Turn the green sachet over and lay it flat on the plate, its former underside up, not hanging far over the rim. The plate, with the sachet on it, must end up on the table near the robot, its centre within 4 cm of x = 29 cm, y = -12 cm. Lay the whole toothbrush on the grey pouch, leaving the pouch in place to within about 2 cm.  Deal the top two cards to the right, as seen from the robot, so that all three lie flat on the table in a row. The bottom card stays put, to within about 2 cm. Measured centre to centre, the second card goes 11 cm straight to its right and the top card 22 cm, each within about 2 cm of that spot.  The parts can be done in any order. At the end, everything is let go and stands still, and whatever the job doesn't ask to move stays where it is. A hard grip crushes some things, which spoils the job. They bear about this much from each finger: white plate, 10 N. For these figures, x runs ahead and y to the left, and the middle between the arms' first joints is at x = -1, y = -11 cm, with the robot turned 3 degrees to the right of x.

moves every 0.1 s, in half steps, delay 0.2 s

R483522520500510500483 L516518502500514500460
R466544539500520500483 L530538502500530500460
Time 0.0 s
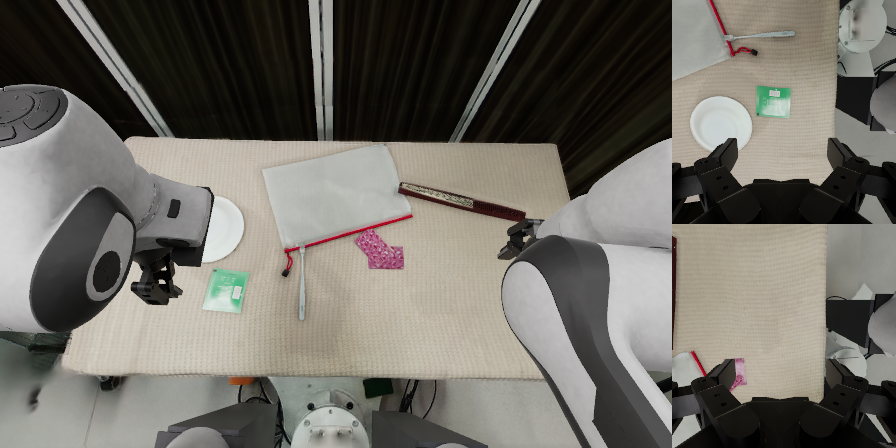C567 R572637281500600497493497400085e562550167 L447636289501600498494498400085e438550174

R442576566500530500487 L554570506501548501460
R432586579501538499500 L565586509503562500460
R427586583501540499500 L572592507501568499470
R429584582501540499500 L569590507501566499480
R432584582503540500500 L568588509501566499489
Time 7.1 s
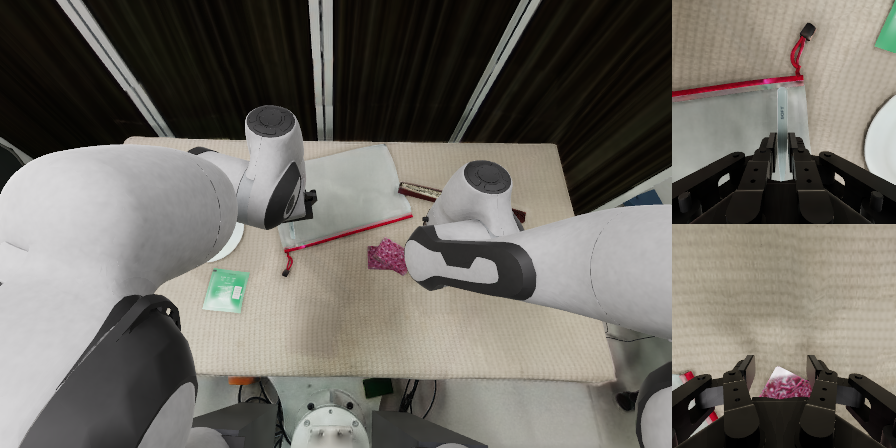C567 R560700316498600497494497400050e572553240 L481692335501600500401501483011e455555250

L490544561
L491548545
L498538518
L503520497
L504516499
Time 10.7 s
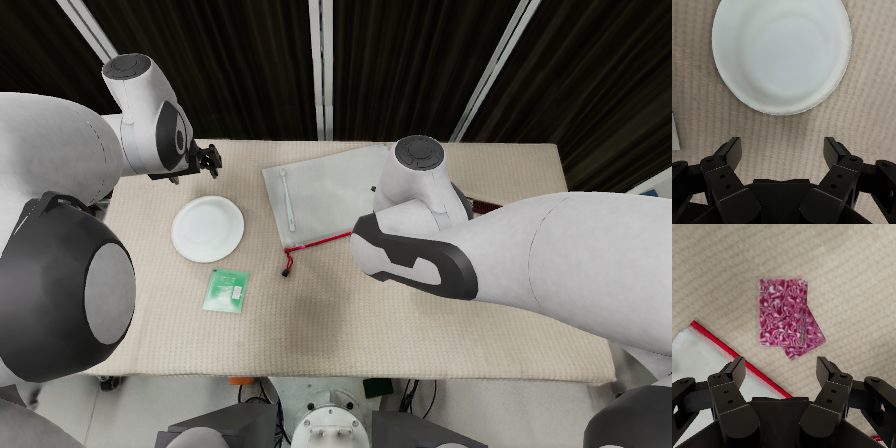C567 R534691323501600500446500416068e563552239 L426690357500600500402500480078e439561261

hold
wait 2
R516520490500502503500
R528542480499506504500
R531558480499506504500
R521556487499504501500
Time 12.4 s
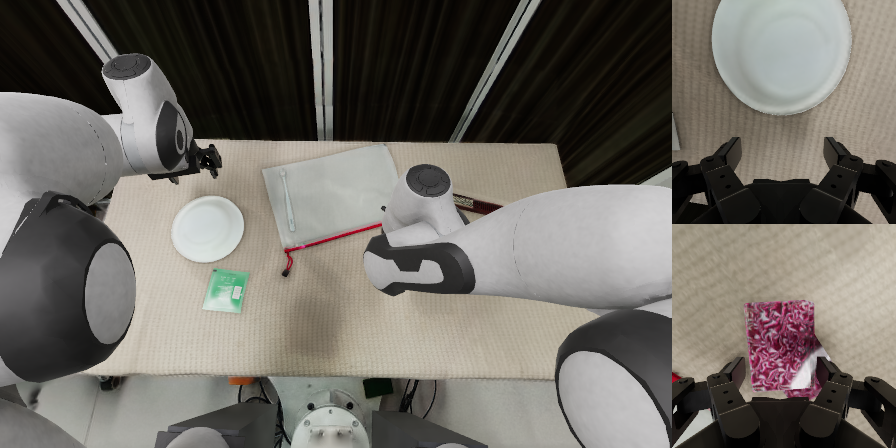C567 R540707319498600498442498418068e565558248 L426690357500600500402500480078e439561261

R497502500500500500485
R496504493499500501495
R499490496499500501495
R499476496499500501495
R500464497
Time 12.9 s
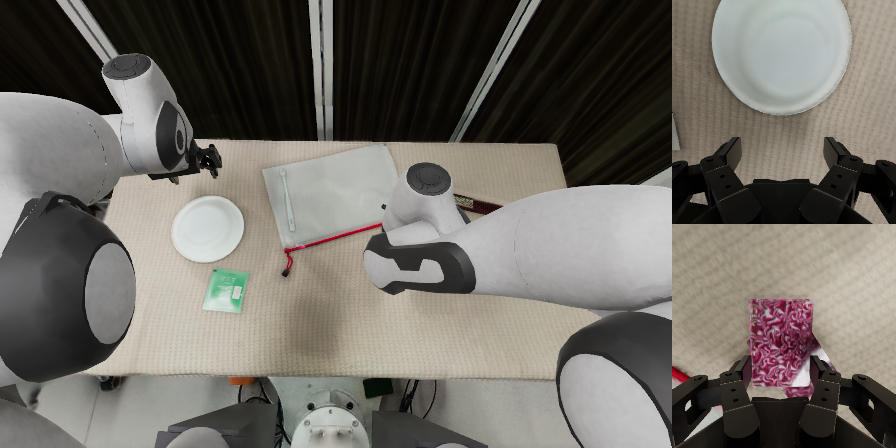C567 R540706319498600499442498418054e564557247 L426690357500600500402500480078e439561261

R501462499
R501480496
R500494497
hold
hold
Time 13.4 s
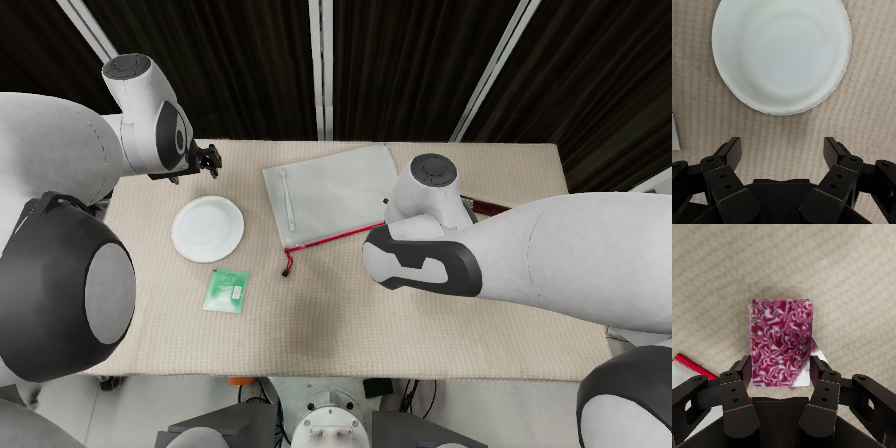C567 R540700319498600498442497418054e565554243 L426690357500600500402500480078e439561261

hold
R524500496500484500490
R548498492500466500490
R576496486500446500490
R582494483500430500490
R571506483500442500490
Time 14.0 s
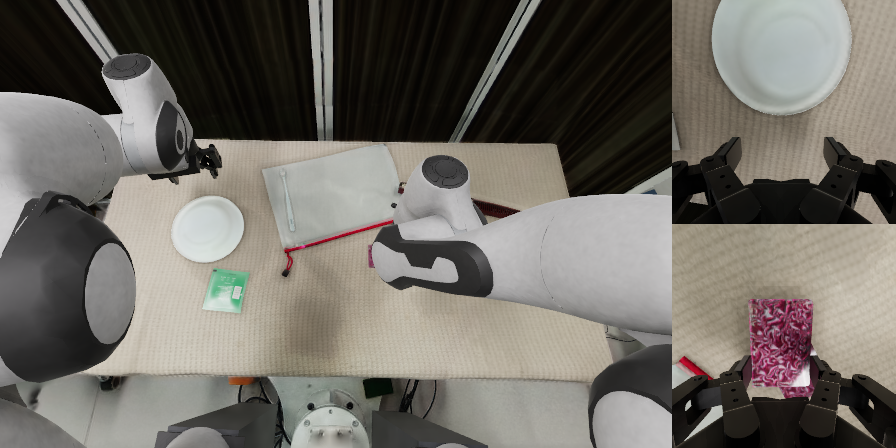C567 R546700318498600498459497409054e567554242 L426690357500600500402500480078e439561261

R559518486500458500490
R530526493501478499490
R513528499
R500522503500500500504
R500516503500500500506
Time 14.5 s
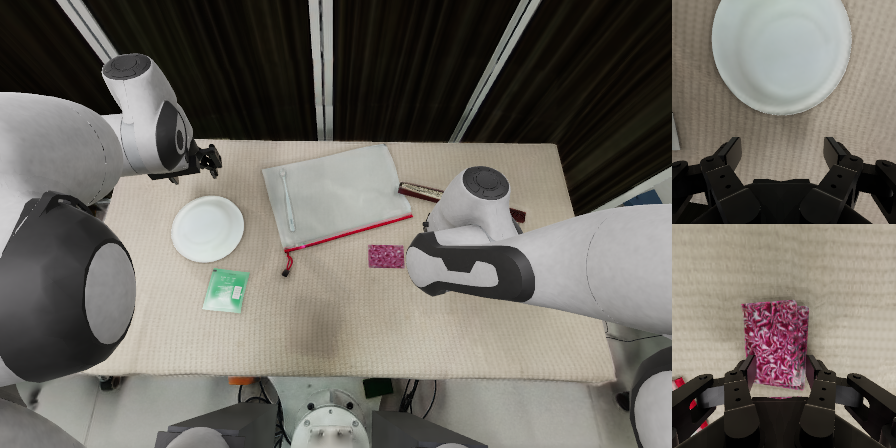C567 R561703315499600497497497400046e573554241 L426690357500600500402500480078e439561261

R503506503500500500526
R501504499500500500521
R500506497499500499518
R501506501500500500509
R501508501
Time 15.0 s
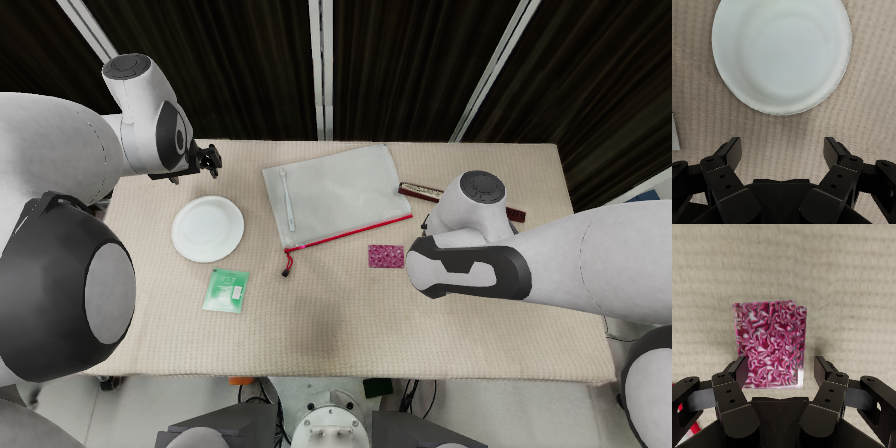C567 R561706315499600497497497400068e574555244 L426690357500600500402500480078e439561261

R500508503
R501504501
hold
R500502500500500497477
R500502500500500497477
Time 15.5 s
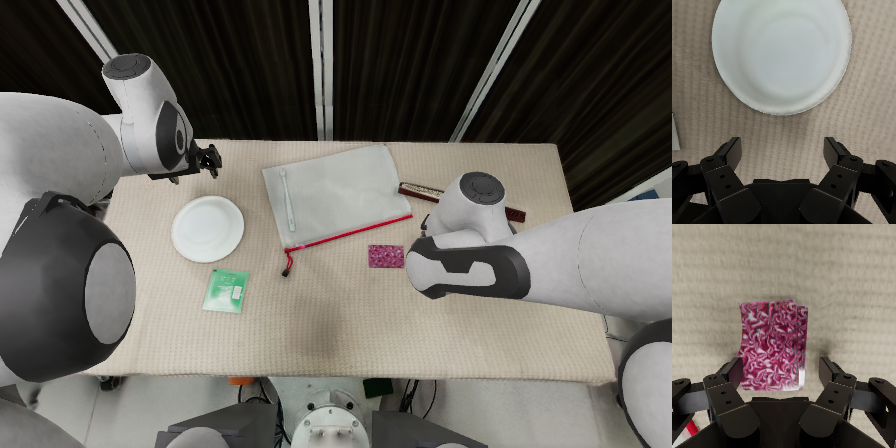C567 R561707315499600497497497400072e574556245 L426690357500600500402500480078e439561261

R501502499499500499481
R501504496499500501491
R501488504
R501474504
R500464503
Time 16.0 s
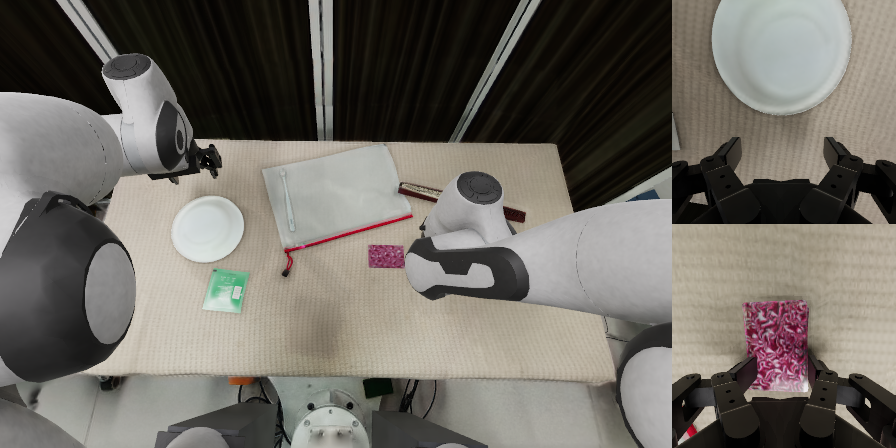C567 R561706314500600497497497400049e573555244 L426690357500600500402500480078e439561261

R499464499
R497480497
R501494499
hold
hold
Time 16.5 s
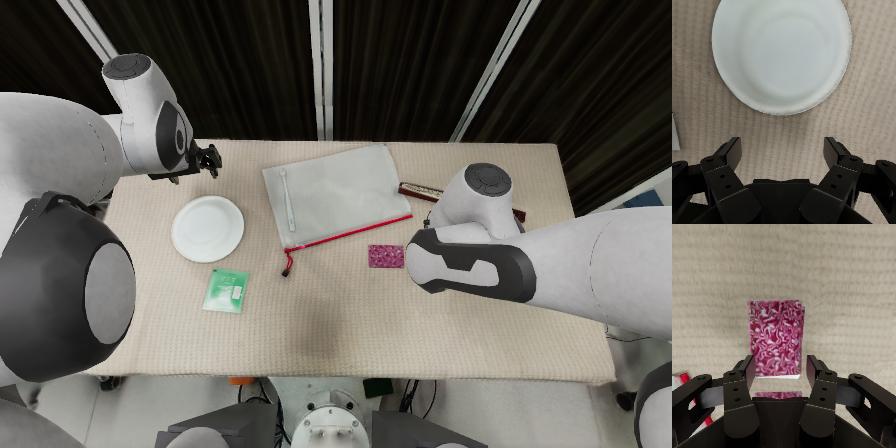C567 R561700315499600497497497400049e572553239 L426690357500600500402500480078e439561261

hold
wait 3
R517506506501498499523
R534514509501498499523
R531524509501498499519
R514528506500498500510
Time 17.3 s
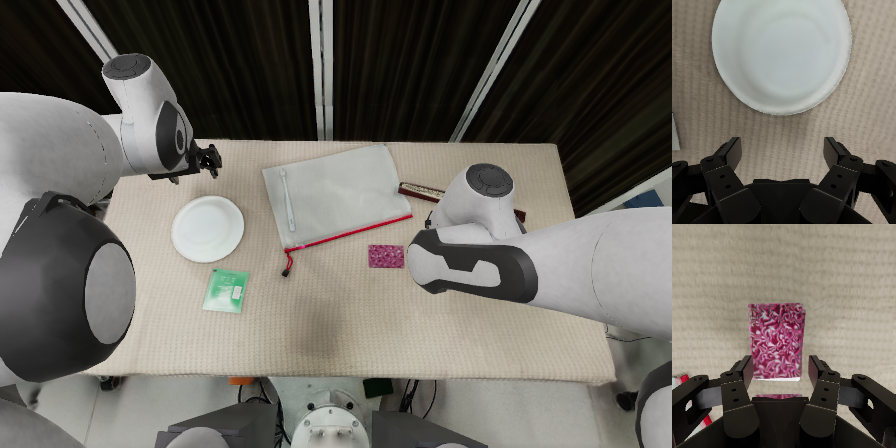C567 R563701315500600498498498400058e573553240 L426690357500600500402500480078e439561261

R499522504
R500514503
R503510503
R500510500
R499506501
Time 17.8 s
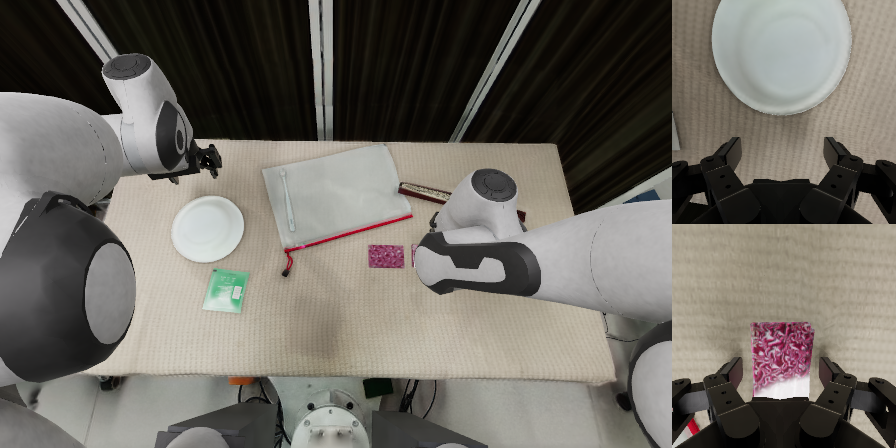C567 R566706316499600498499498400072e575556244 L426690357500600500402500480078e439561261

hold
R501500501501500499477
R501500499501500499477
R501502499500502500481
R501504493497502500491
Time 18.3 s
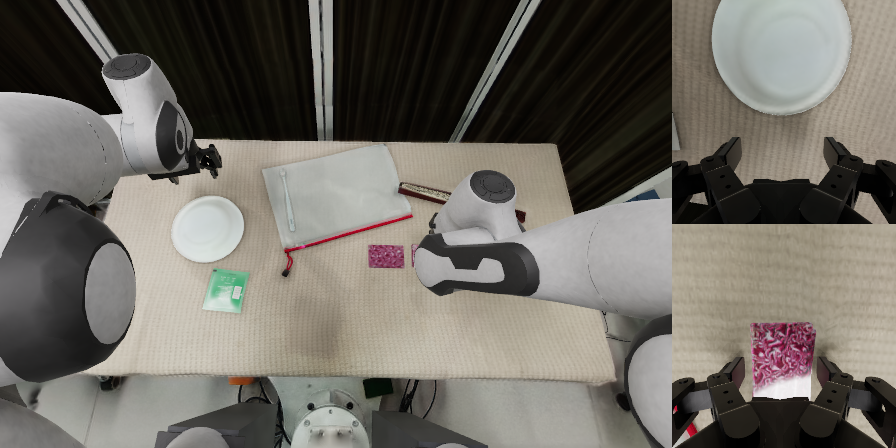C567 R566706317500600499499499400059e575556244 L426690357500600500402500480078e439561261

R500492494499500501495
R500478494500500500495
R500466497500500500495
R499464501
R499482499
